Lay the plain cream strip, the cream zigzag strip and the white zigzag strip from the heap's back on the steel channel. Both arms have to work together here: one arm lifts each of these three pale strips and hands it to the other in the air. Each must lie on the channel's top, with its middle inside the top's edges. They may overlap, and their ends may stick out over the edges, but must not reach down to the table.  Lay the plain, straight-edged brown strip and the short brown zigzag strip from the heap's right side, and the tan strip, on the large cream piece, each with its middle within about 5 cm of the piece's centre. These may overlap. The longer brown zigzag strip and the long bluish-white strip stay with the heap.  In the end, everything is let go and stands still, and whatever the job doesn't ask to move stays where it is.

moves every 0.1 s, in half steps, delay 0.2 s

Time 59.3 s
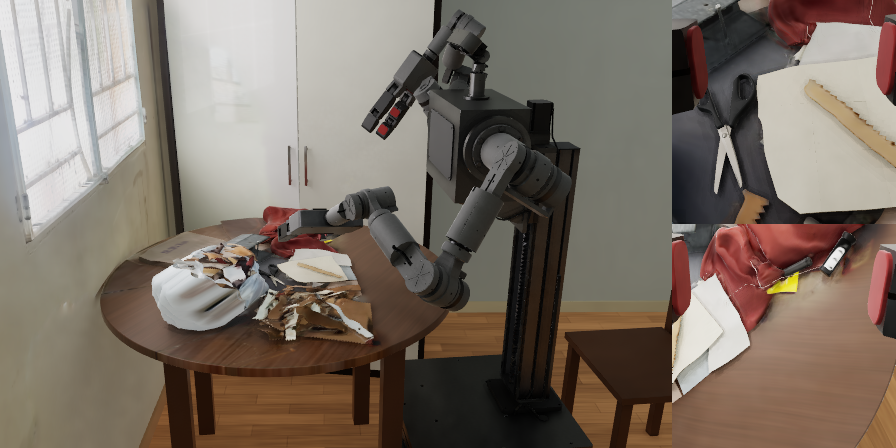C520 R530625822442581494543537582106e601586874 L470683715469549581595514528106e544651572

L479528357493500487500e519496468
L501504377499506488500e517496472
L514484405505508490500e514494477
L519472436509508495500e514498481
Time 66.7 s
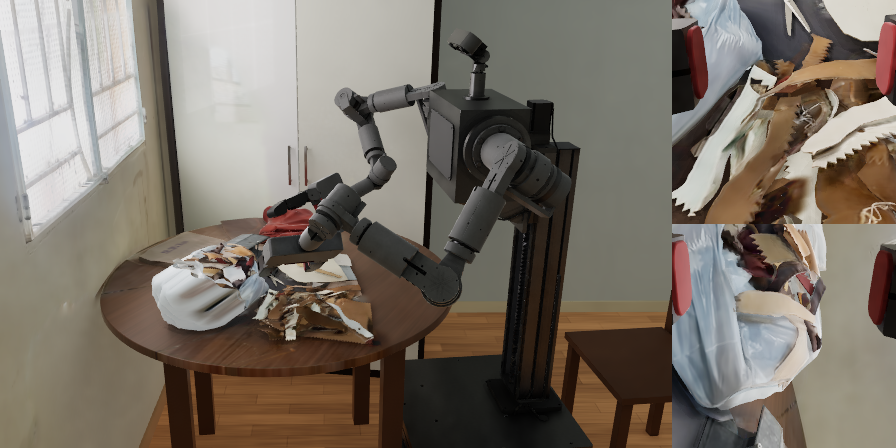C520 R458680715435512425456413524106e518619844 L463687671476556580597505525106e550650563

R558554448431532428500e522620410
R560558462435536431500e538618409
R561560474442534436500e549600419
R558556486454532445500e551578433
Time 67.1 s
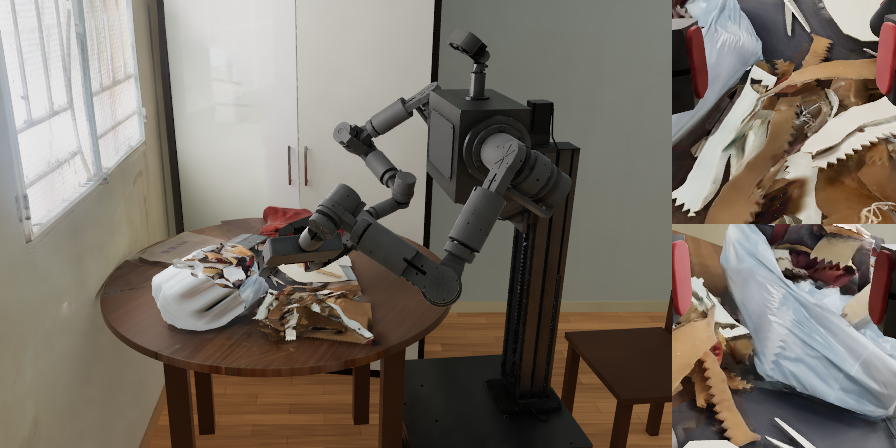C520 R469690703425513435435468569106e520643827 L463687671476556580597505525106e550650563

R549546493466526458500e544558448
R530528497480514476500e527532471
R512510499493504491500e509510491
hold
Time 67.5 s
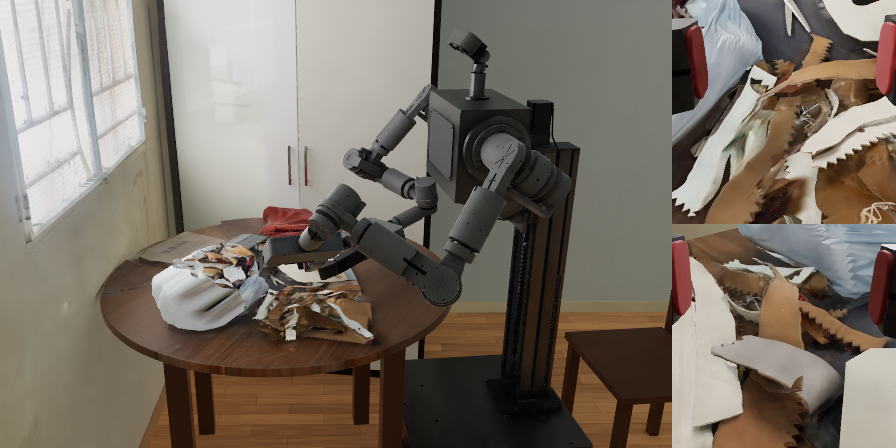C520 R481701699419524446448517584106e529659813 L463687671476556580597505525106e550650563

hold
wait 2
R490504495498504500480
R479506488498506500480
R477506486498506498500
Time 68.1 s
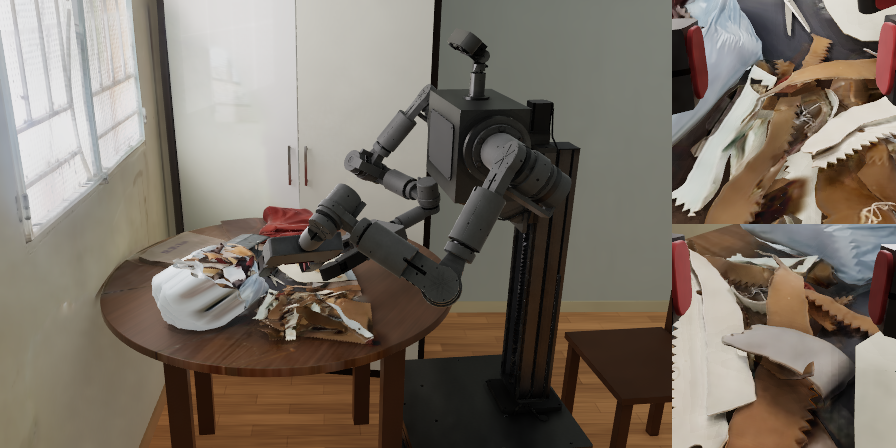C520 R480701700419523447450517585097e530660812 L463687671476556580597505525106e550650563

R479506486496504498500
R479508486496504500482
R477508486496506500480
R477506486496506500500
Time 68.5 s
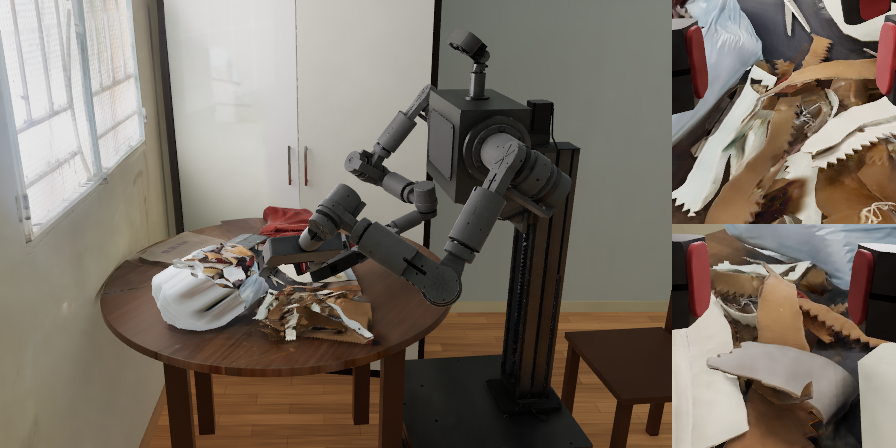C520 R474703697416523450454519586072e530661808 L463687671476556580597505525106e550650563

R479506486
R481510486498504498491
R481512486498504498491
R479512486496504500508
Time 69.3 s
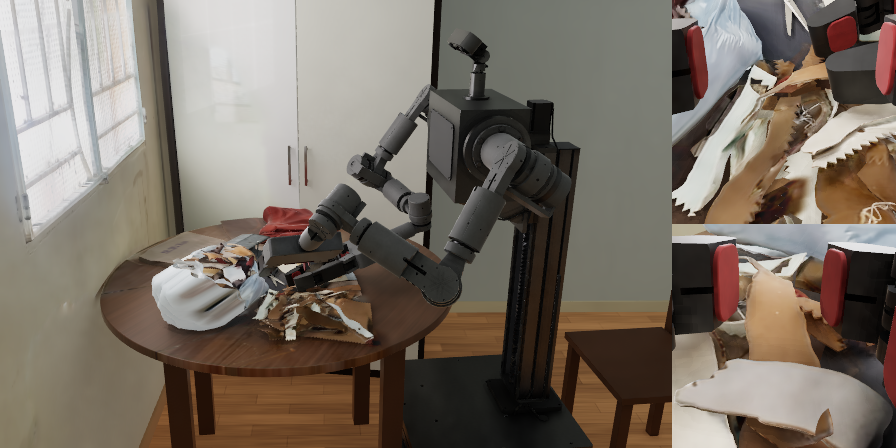C520 R466709692414522454459523588055e532663802 L463687671476556580597505525106e550650563

R500508498
R500504498
hold
R500500498500500500460
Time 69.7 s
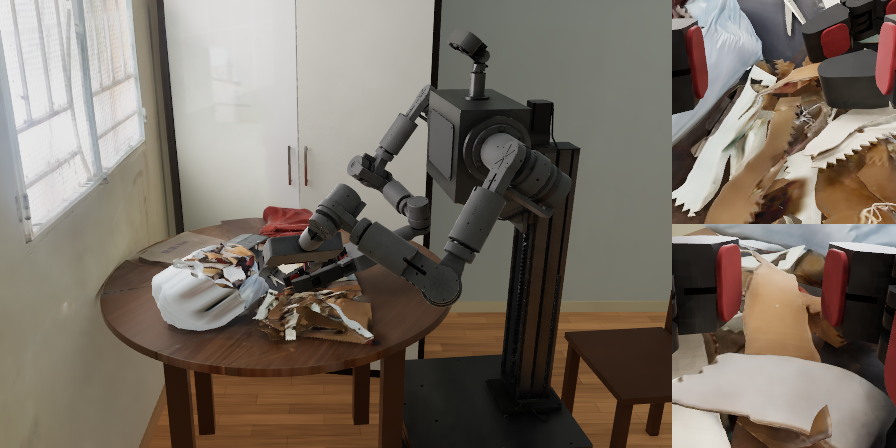C520 R465710692414522454459524588055e533663801 L463687671476556580597505525106e550650563

R498500498500500500460
R493500493500500500484
R487500493500500500492
R487498491500500500495
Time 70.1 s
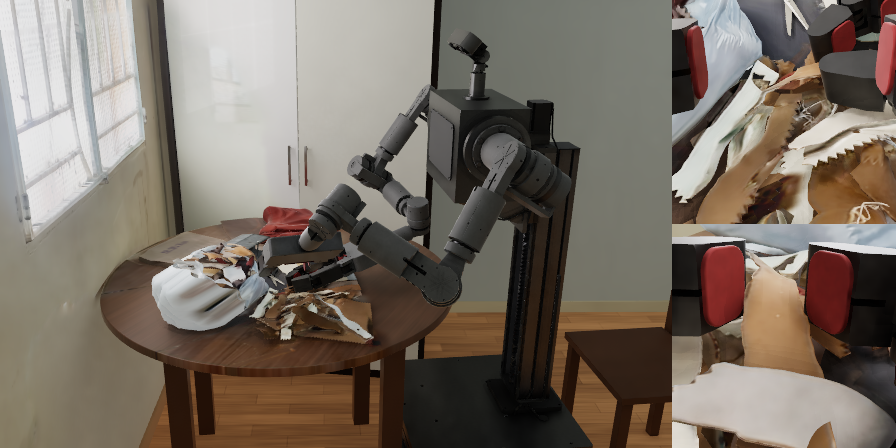C520 R465710691414521454459523588019e533663801 L463687671476556580597505525106e550650563

R487496493
R489490493
R486486495
R486474497
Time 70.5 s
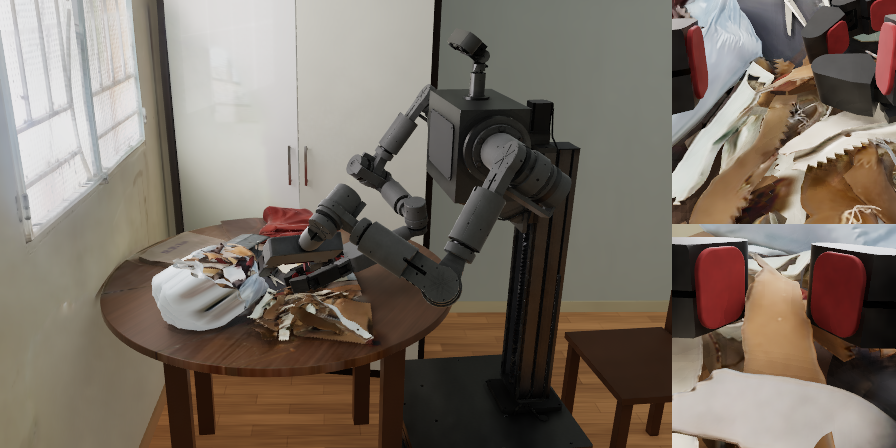C520 R463710690414522454459524588011e532662800 L463687671476556580597505525106e550650563

R486464497
R487452509
R490442519
R495466514
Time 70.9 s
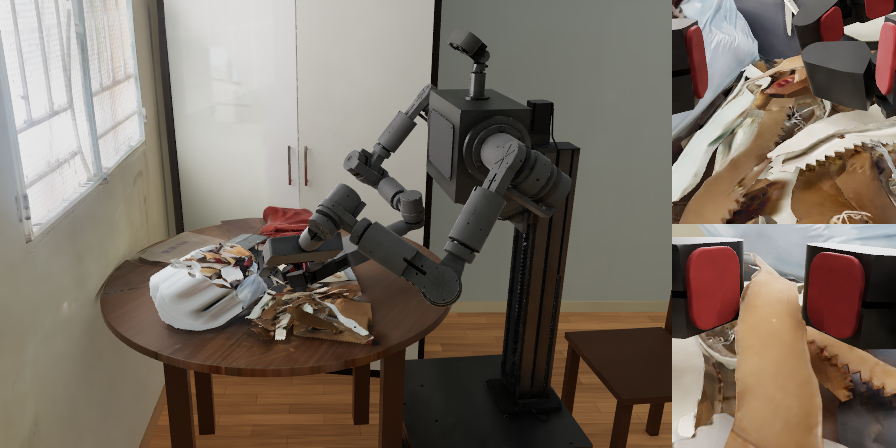C520 R460703688414522454459523588007e529660800 L462687671476555580597505525106e550650563

R500500500
R500500500
R500494502
hold
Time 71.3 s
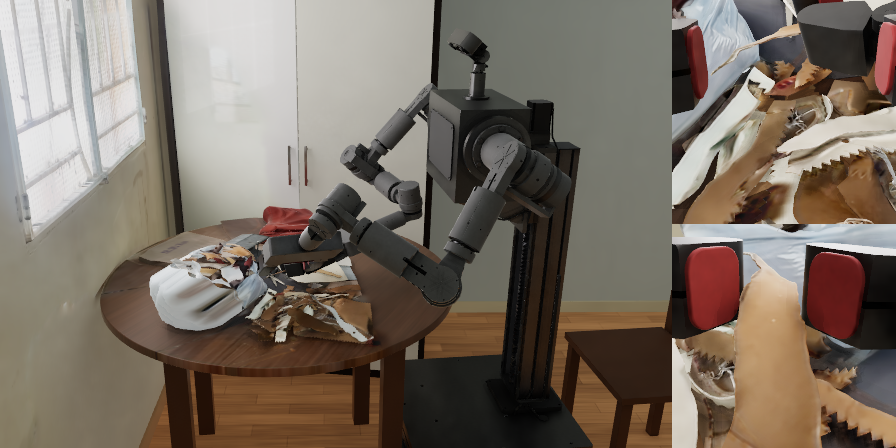C520 R459698691414523454459523588006e526657802 L462687671476555580597505525106e550650563

hold
hold
R505498511
R510496521
R508496523
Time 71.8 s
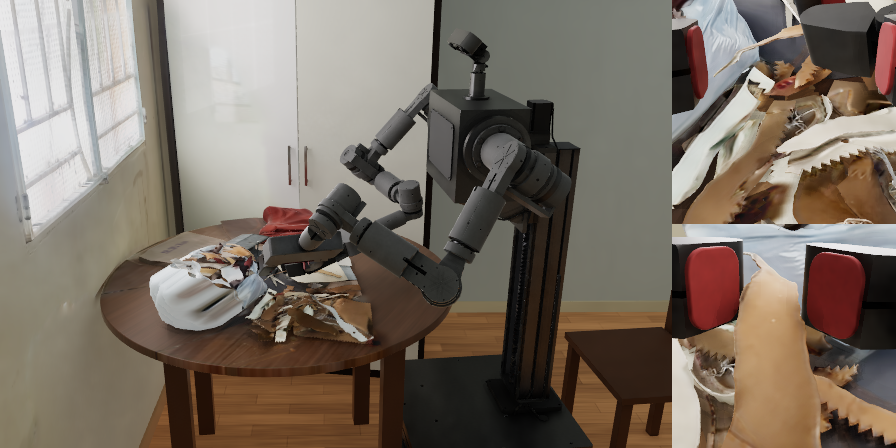C520 R460697691414522454459523588006e526657803 L462687671476555580597505525106e550650563

R507498525
R507498527
R507500529
R507500527502498502500
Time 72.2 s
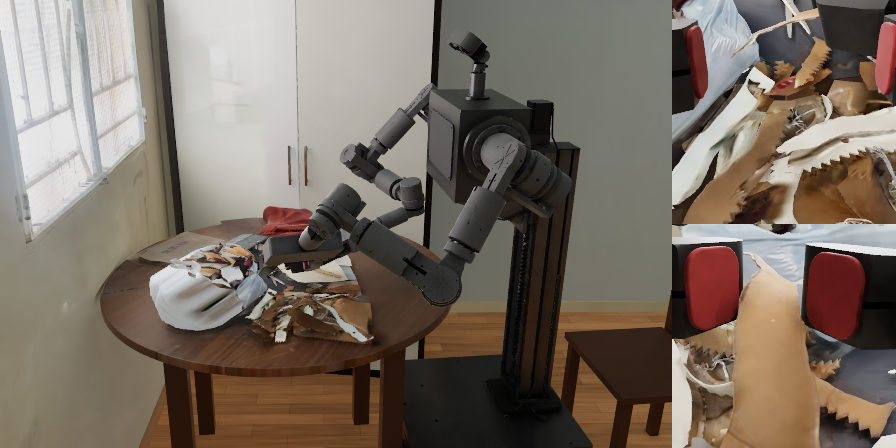C520 R461697696414522454459523588006e526657807 L462687671476555580597505525106e550650563

R507498527
R506498521
R504500521
R503502524502498502500e490486515
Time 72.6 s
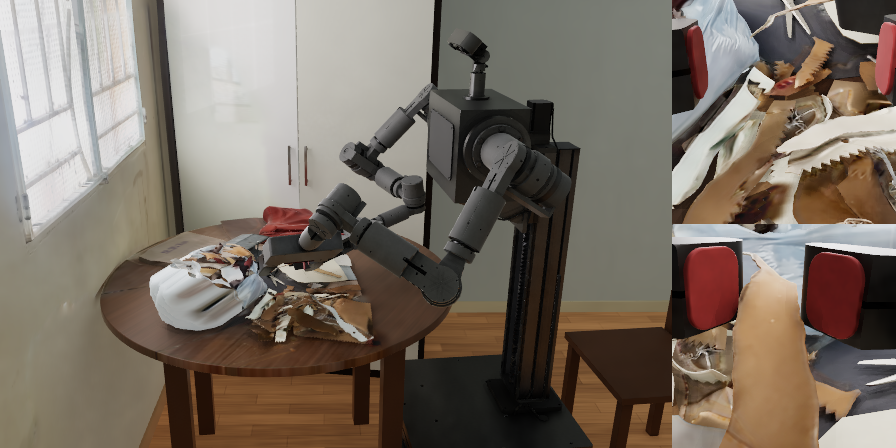C520 R463696702414522453458522588006e525655812 L462687671476555580597505525106e550650563

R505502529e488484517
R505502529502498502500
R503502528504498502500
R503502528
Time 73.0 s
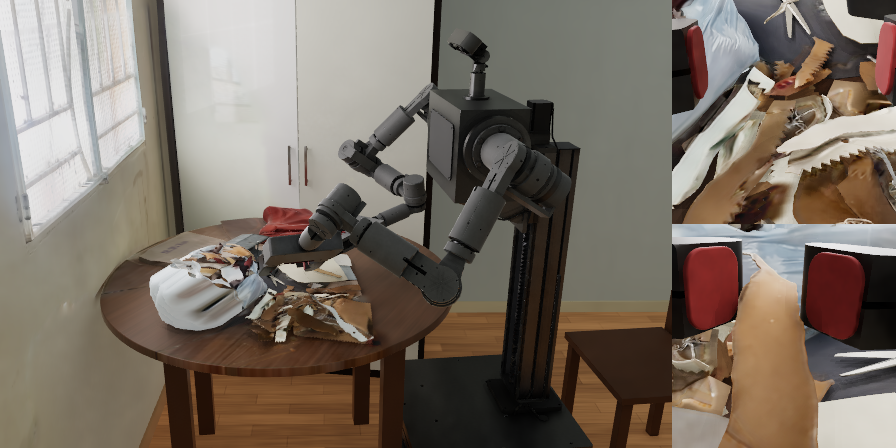C520 R464697707415521453457521588005e524654815 L462687671476555580597505525106e550650563

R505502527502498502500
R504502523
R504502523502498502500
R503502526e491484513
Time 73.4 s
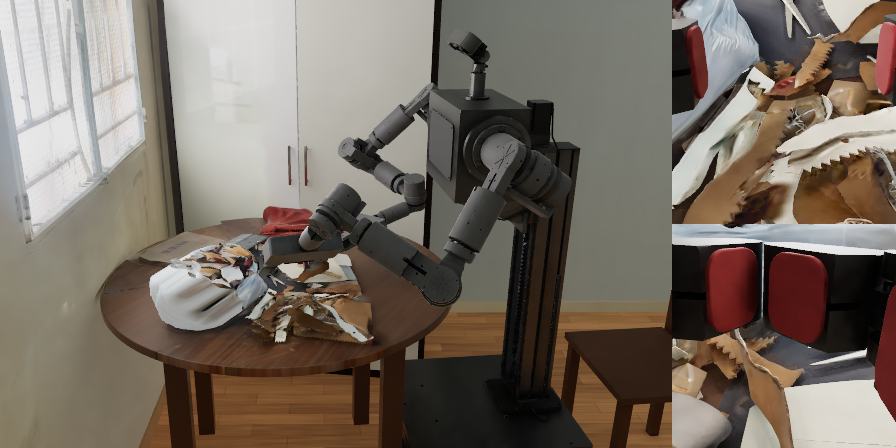C520 R465697713415521452455519587002e524651820 L462687671476555580597505525106e550650563

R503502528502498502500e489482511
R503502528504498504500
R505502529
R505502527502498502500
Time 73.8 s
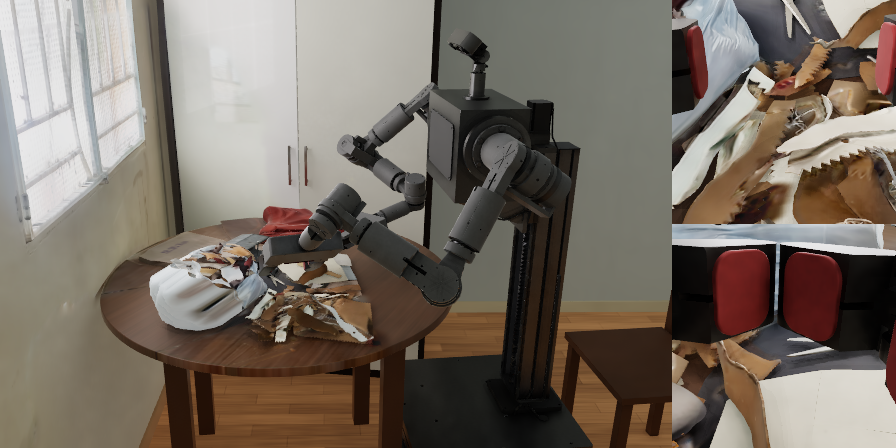C520 R466698718415520451453516587002e523649824 L462687671476555580597505525106e550650563

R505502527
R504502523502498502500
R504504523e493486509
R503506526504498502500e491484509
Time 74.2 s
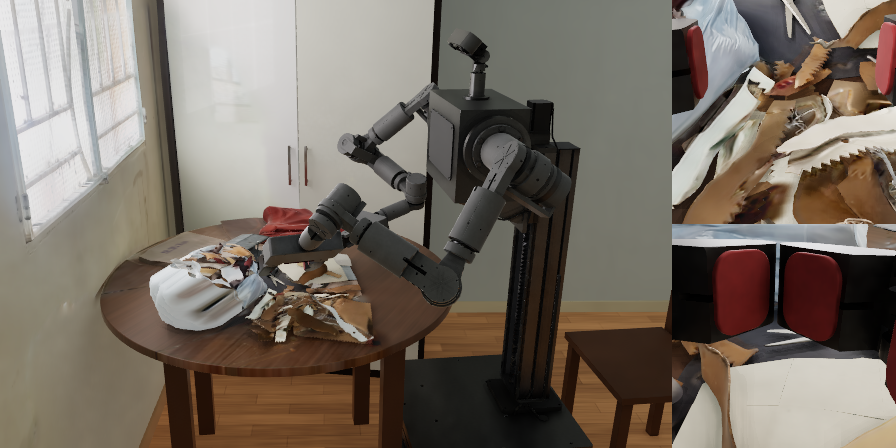C520 R467698723416519450452515587002e523647828 L462687671476555580597505525106e550650563

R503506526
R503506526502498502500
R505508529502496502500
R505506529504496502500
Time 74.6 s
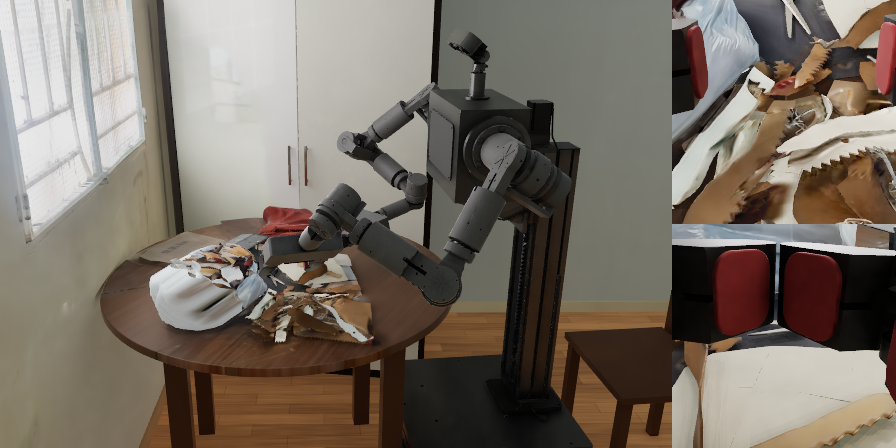C520 R468699729416519449451513586002e522645831 L462687671476555580597505525106e550650563

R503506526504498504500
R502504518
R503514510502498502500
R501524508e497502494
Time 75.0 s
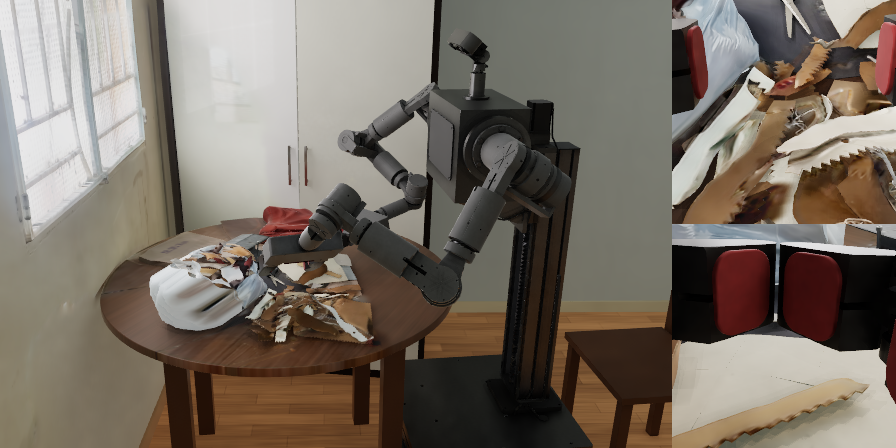C520 R469700734417518448449510585002e523643835 L462687671476555580597505525106e550650563

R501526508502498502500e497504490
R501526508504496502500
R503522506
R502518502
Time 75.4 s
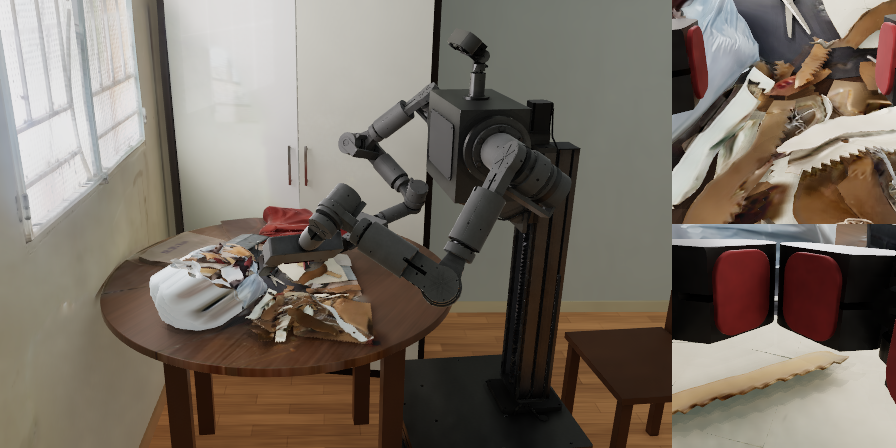C520 R468705737417517447448508585002e523644834 L462687671476555580597505525106e550650563

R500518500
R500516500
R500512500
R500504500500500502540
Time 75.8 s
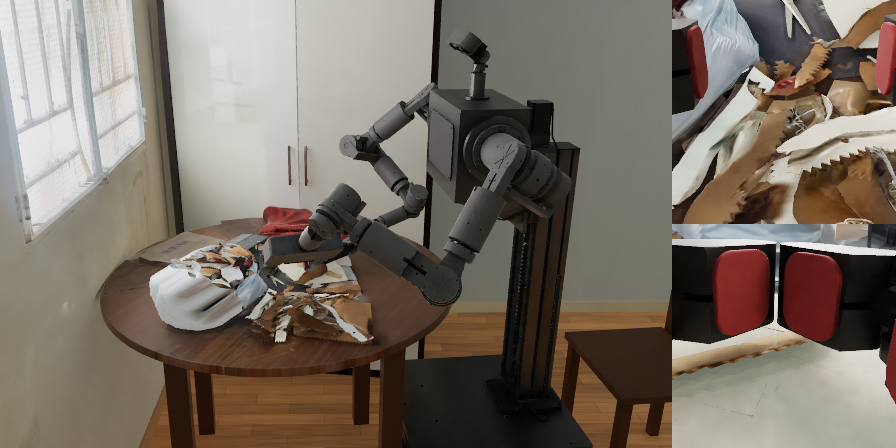C520 R469709738417518447447507584002e524645834 L462687671476555580597505525106e550650563

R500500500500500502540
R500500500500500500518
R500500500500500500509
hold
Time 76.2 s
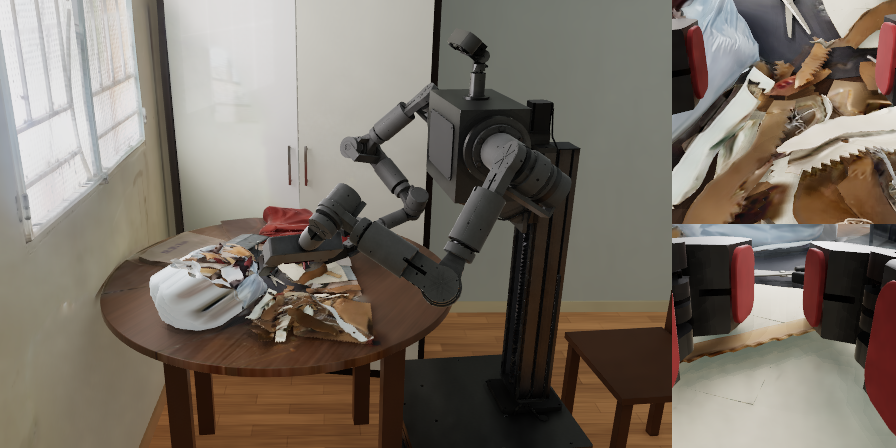C520 R469710737417517446447507584050e524646834 L462687671476555580597505525106e550650563

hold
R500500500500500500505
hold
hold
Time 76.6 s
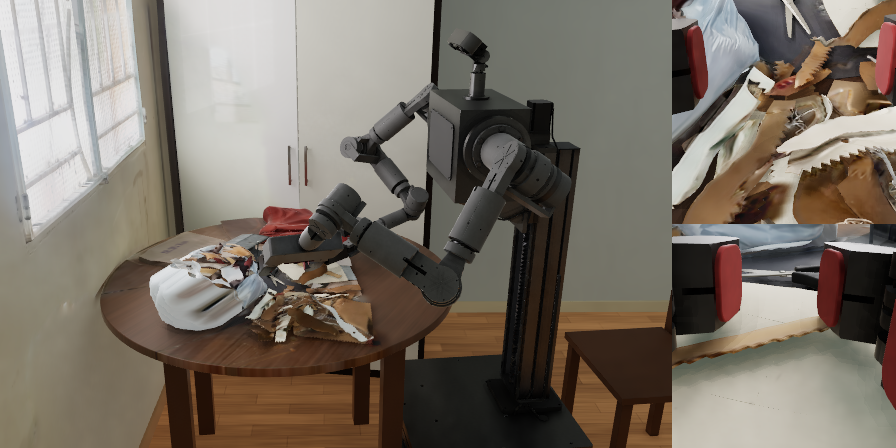C520 R469710737417517446447507584054e524646834 L462687671476555580597505525106e550650563

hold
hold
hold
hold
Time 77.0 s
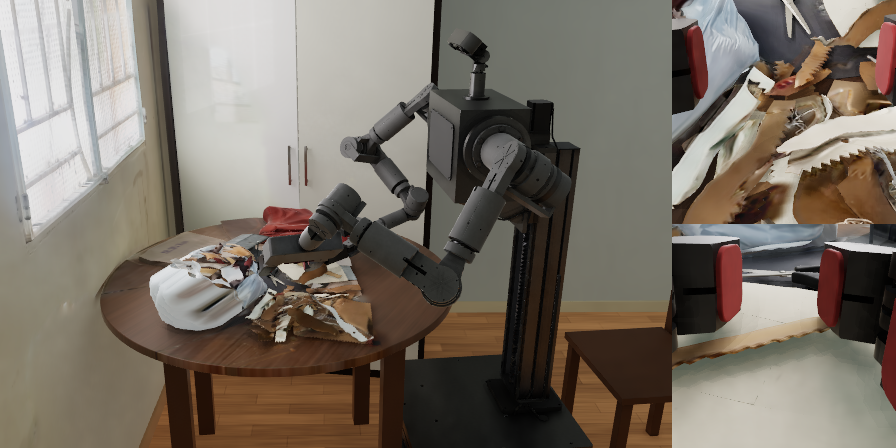C520 R469710737417517446447507584051e524646834 L462687671476555580597505525106e550650563

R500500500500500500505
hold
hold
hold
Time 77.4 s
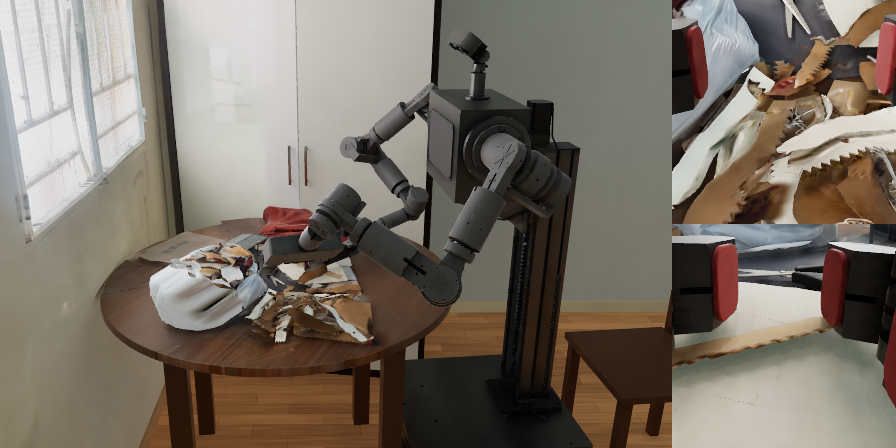C520 R469710737417517446447507584057e524646834 L462687671476555580597505525106e550650563

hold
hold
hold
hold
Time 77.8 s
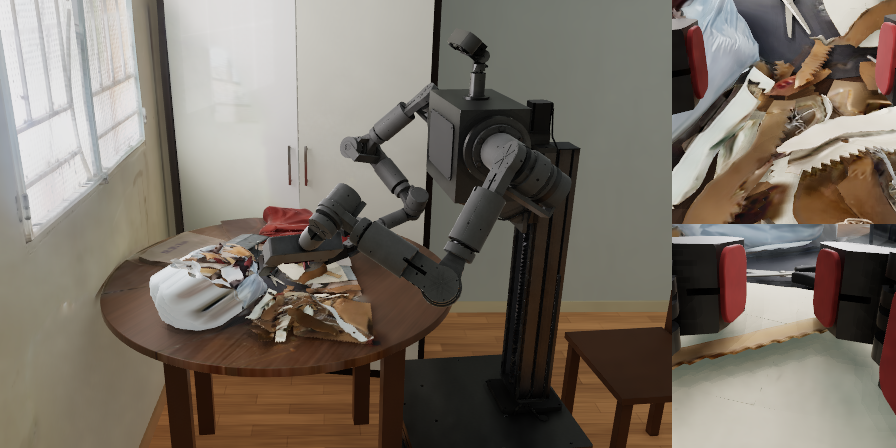C520 R469710737417517446447507584050e524646834 L462687671476555580597505525106e550650563

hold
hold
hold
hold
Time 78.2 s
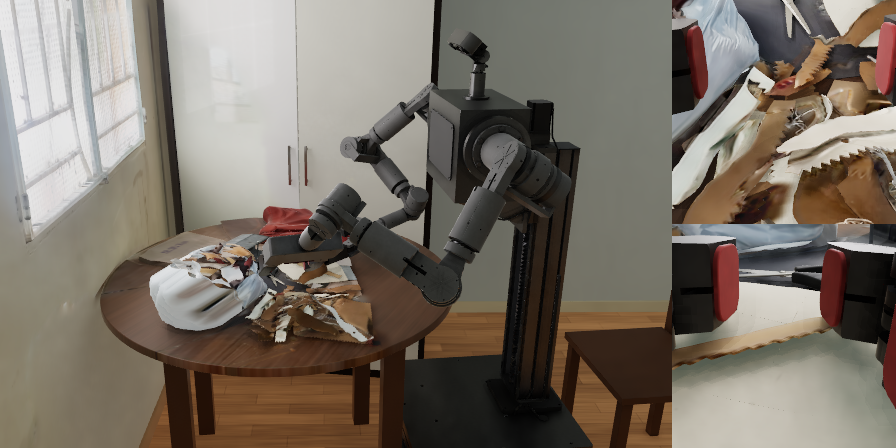C520 R469710737417517446447507584053e524646834 L462687671476555580597505525106e550650563

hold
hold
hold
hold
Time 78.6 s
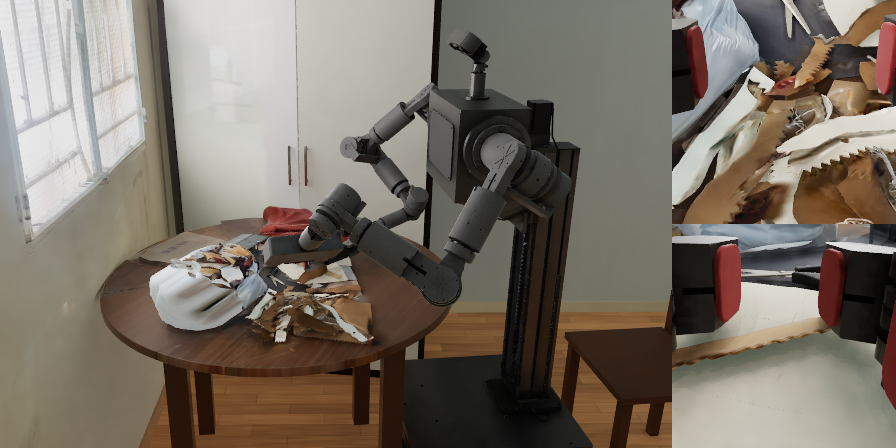C520 R469710737417517446447507584056e524646834 L462687671476555580597505525106e550650563

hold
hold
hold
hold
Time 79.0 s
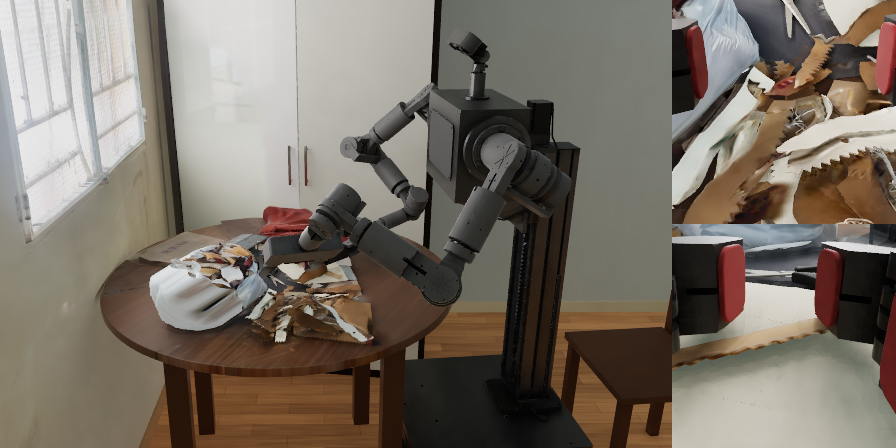C520 R469710737417517446447507584048e524646834 L462687671476555580597505525106e550650563

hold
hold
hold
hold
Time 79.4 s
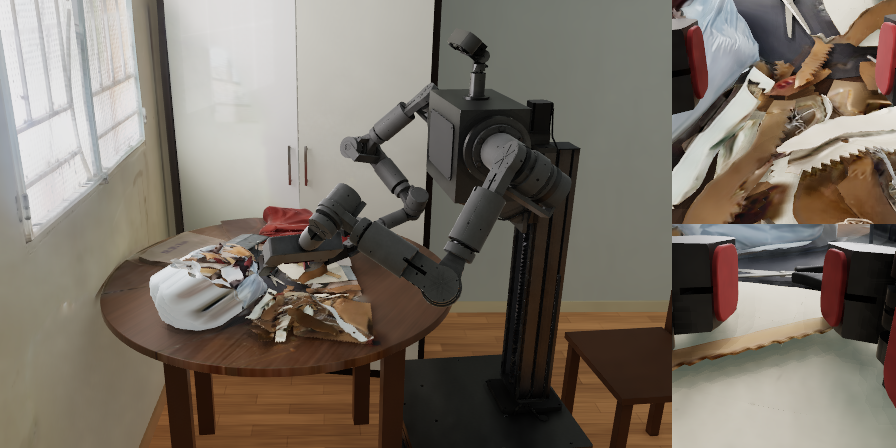C520 R469710737417517446447507584056e524646834 L462687671476555580597505525106e550650563

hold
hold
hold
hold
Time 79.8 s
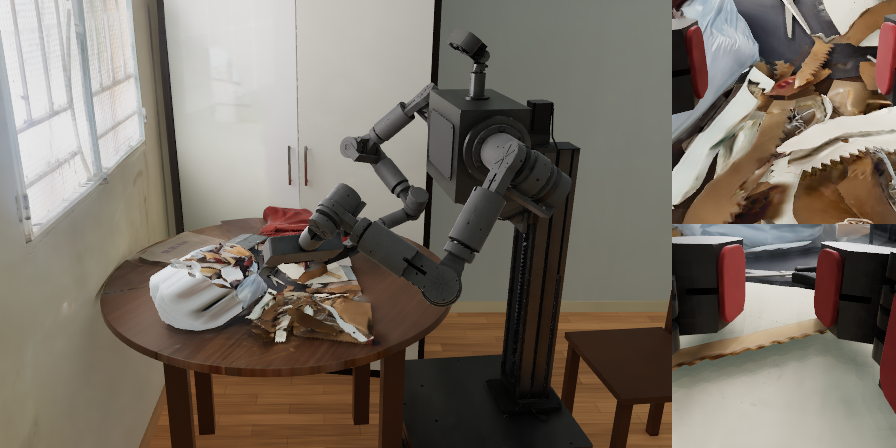C520 R469710737417517446447507584053e524646834 L462687671476555580597505525106e550650563

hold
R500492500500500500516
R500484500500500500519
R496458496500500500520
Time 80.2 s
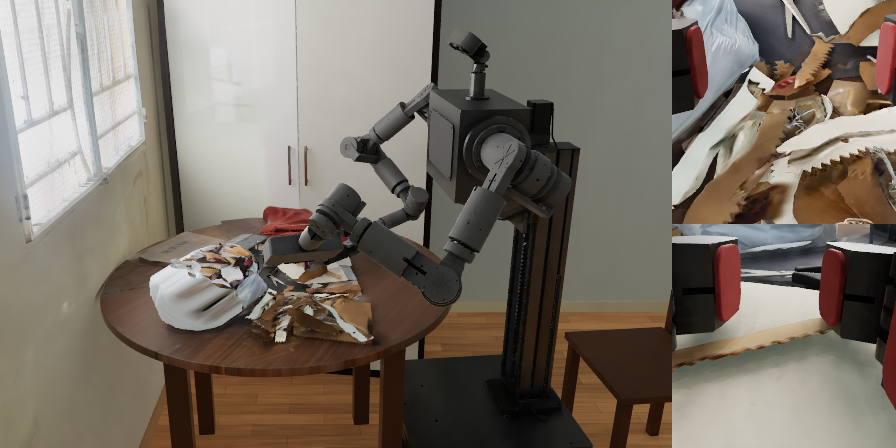C520 R469710737417517446447507584069e524645834 L462687671476555580597505525106e550650563

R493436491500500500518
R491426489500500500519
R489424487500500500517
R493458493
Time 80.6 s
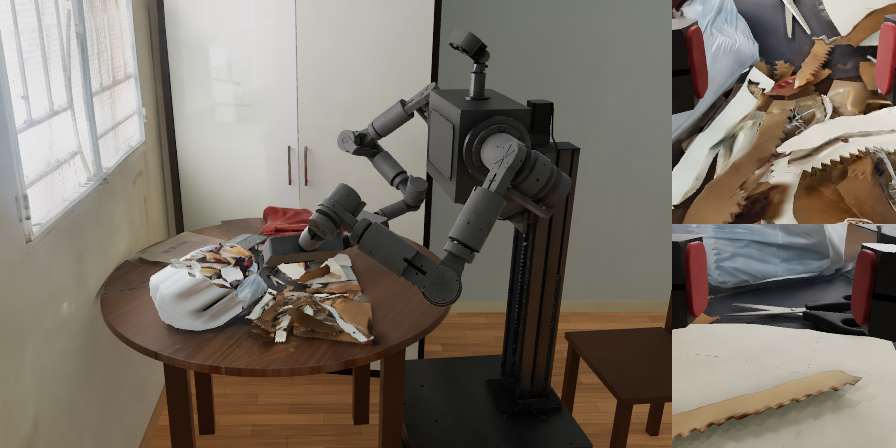C520 R469700735418517445446508584097e522641835 L462687671476555580597505525106e550650563

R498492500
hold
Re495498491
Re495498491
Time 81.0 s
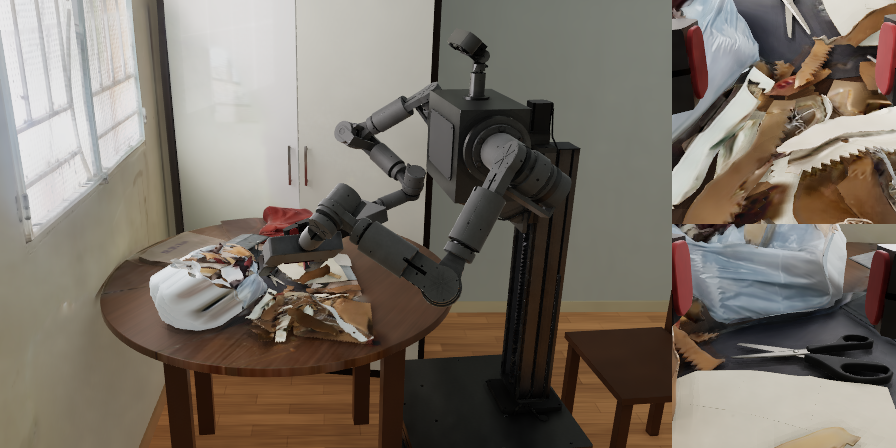C520 R467691734418516446446508584106e519636836 L462687671476555580597505525106e550650563

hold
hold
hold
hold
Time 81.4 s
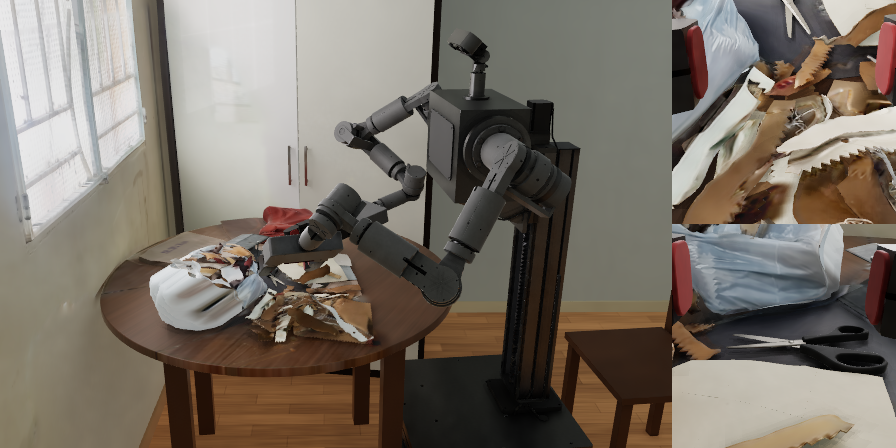C520 R468693735418518446447507584106e519636835 L462687671476555580597505525106e550650563

R507504491502498500488
R512508483504498500488
R514510479504496500500
R514512479502496500482
R514512479502496500481
R514512477504496498505e491506475
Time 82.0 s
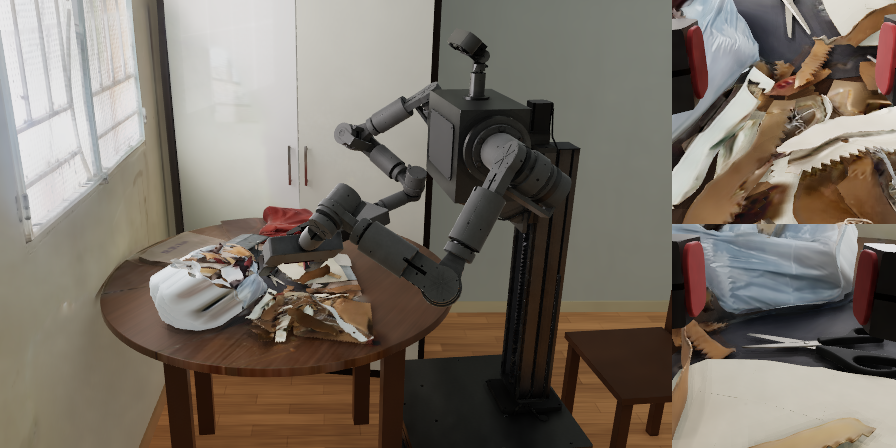C520 R470693731419518445445506583083e518637833 L462687671476555580597505525106e550650563

R514512477e489504473
R514510479502496500500
R514510479504496500482
R514510479504496500482
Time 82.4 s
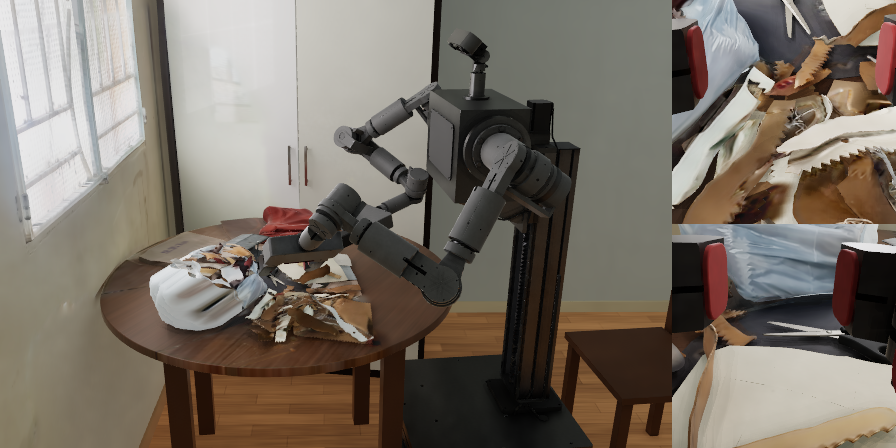C520 R473696726420519443443504582070e517639829 L462687671476555580597505525106e550650563

R514512479502496500500
R514512479504496500500
R514510479e492504477
R510516485502498500492e495506475
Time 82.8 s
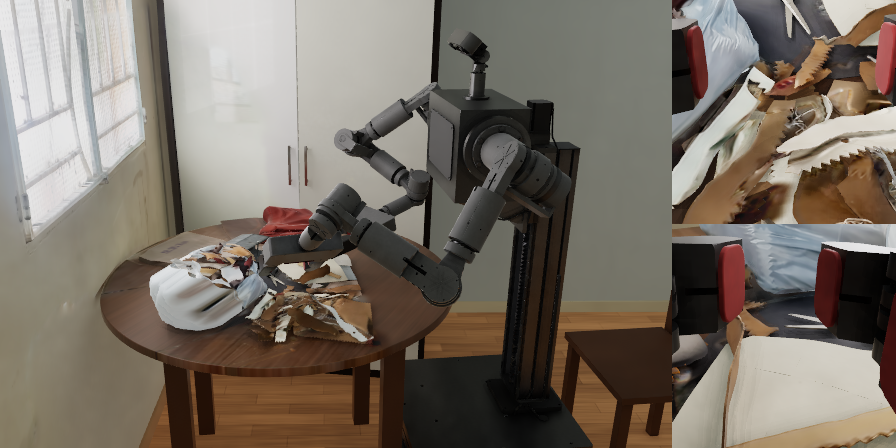C520 R475698722422520441440502580052e517641826 L462687671476555580597505525106e550650563

R507522487502498500488
R507524487502498500500
R505520488
R503522494
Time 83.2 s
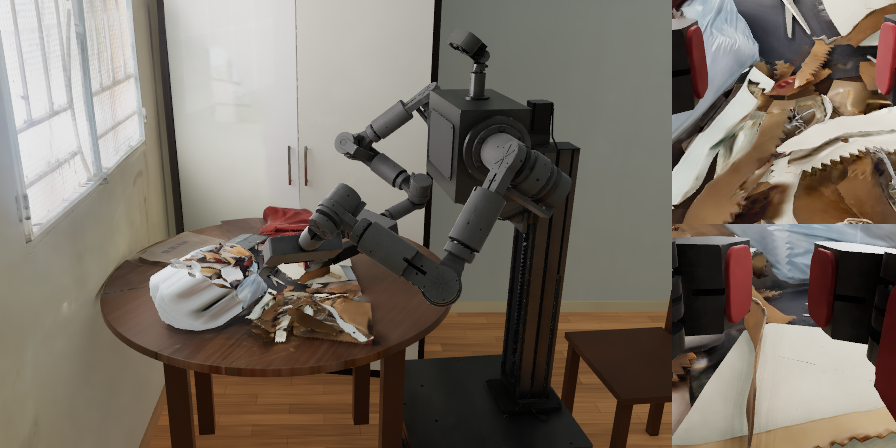C520 R478703718423521440439500579037e517644822 L462687671476555580597505525106e550650563

R500526496
R500528496
R500522498500498498494
R500516498e499500494
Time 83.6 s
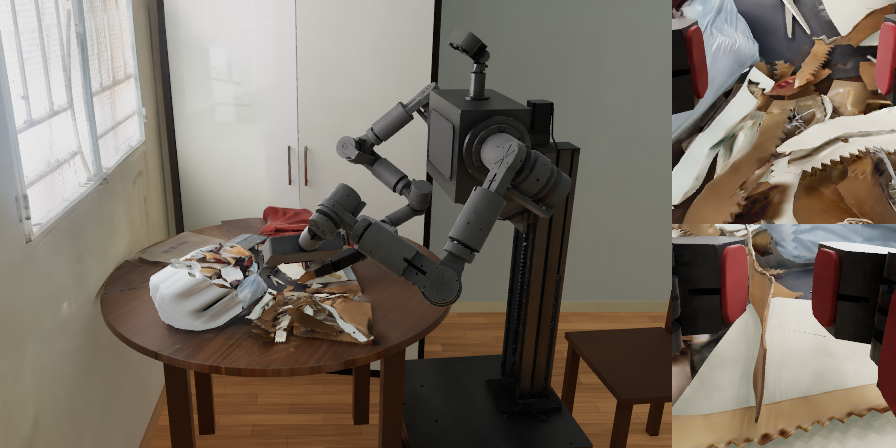C520 R478708718423522441439500579046e519646820 L462687671476555580597505525106e550650563

R500514500
R500508500500500502469
R500502500500500500470
hold
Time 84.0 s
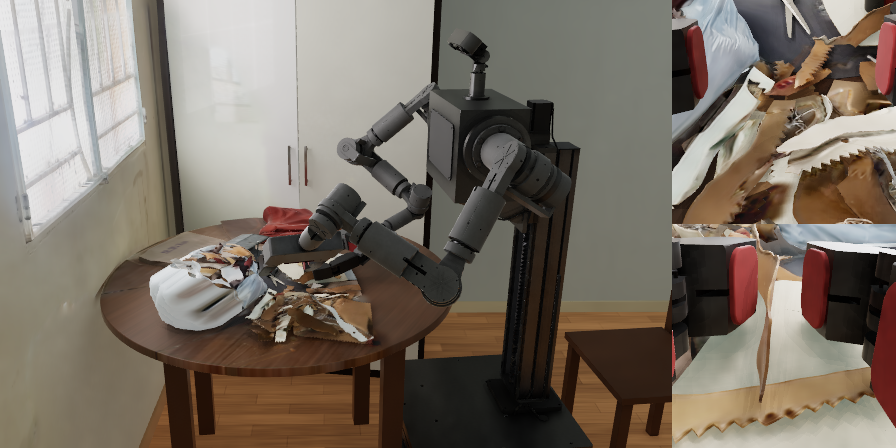C520 R477711718423522440438500579021e519647820 L462687671476555580597505525106e550650563

hold
hold
hold
R499490512
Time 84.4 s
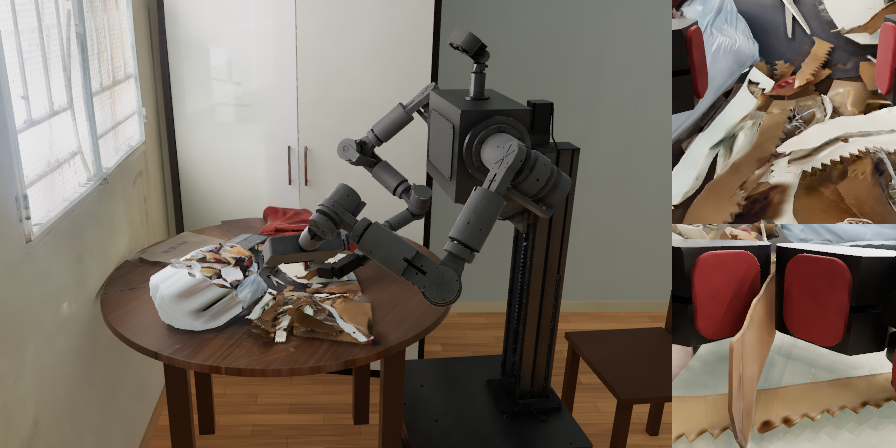C520 R478712717424522440438500579002e519647820 L462687671476555580597505525106e550650563

R497482524500502500500
R497488530
R497498528
R495500528
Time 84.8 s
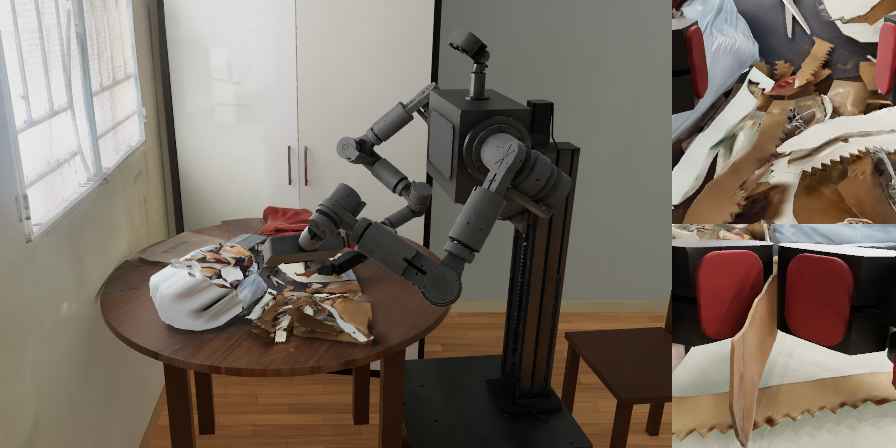C520 R478710720423523440439501579002e518645821 L462687671476555580597505525106e550650563

R495500528500502500500
R496500518
R496500518
R497500526
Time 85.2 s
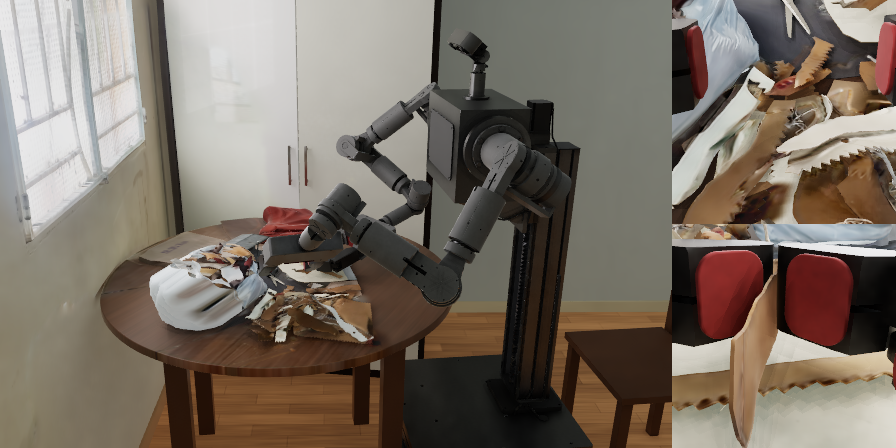C520 R477710726423523441439500580002e518644825 L462687671476555580597505525106e550650563

R497500530500502500500
R497500528e498496504
R496500518e496496498
R496500518
